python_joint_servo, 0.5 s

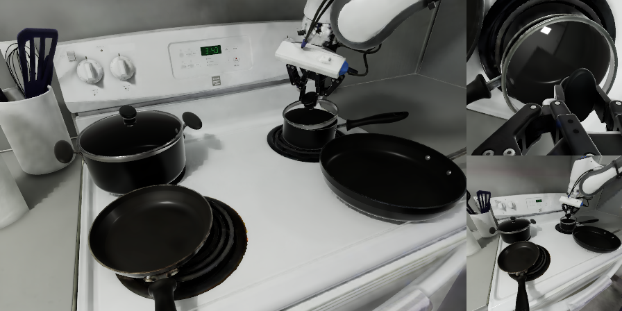R joints -14 22 25 -101 -30 133 89, 706 60 124, 27 -18 -95, 87 46 16, 35. Camera 182 568 398, 75 -40 -53, -49 -87 -2
arm.servo_j([-0.241, 0.383, 0.428, -1.763, -0.519, 2.325, 1.549])
arm.gripper.move(0.035)

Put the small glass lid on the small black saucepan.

arm.servo_j([-0.376, 0.367, 0.501, -1.856, -0.295, 2.464, 1.390])
arm.gripper.move(0.000)
